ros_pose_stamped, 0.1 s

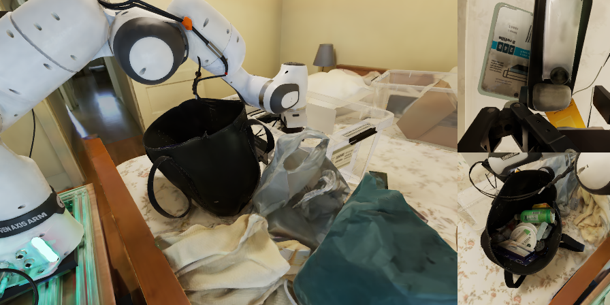R 778 -46 87, 11 1 -99, 98 17 11, 71. Camera 195 -548 545, 45 74 -51, 84 -54 -4
pose: {position: {x: 0.7781, y: -0.0463, z: 0.0870}, orientation: {x: 0.643, y: 0.764, z: 0.040, w: 0.040}}
gripper: {position: 0.0706}

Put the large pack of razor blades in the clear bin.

pose: {position: {x: 0.7760, y: -0.0465, z: 0.0876}, orientation: {x: 0.642, y: 0.764, z: 0.040, w: 0.038}}
gripper: {position: 0.0709}
